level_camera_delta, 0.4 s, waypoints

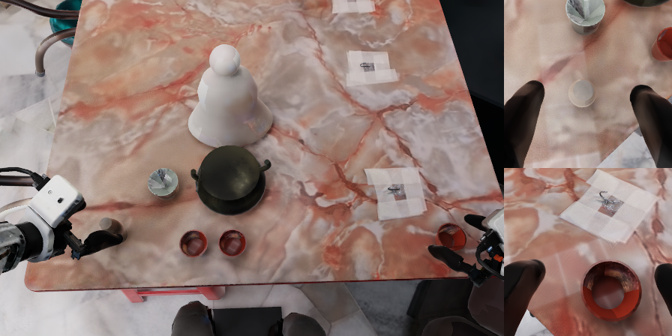R 342 655 173, -47 63 62, 81 2 59, 75. L -248 609 181, 39 81 44, 77 -2 -64, 67. Camera 1059, 0 91 41, 100 0 0

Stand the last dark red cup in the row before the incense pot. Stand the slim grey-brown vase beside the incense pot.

R513506493498505498501 L494507496498497501502
